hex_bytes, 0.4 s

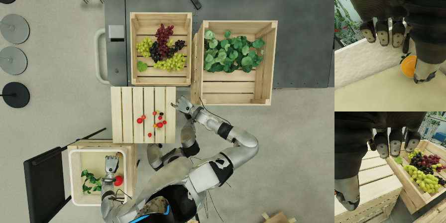R 76 713 -46, -10 97 -21, -83 3 55, 82, tips -9 42 142, -4 152 140, -20 81 88, -31 82 80, -48 89 77. L -323 796 -372, 2 100 9, 7 -9 99, 51, tips 3 61 144, 2 127 144, 11 84 89, 24 88 82, 39 94 78. Camera 987, 0 99 -10, 100 0 0

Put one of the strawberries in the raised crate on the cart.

8008008008008008000008008008008008008008008008008008008008008008008057FF7FC7F27FD8065637FC7F48027FC80E801800800800800800800800800800
